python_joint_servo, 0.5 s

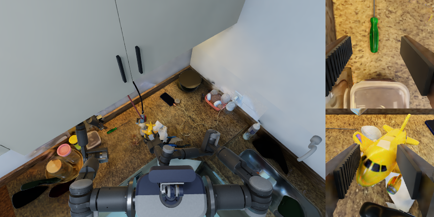R joints -38 109 16 -102 -1 105 53, 426 119 225, 76 28 -59, 43 -89 12, 42. L joints -126 -79 87 -103 -31 127 44, 532 463 158, 18 -28 -94, -84 -54 0, 54. Camera -87 35 1383, 53 -1 -85, -2 -100 0
right.servo_j([-0.659, 1.906, 0.277, -1.777, -0.014, 1.827, 0.925])
right.gripper.move(0.042)
left.servo_j([-2.202, -1.386, 1.521, -1.798, -0.539, 2.220, 0.768])
left.gripper.move(0.054)

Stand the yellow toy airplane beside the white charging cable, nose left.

right.servo_j([-0.636, 1.812, 0.273, -1.763, -0.119, 2.037, 1.120])
right.gripper.move(0.038)
left.gripper.move(0.055)
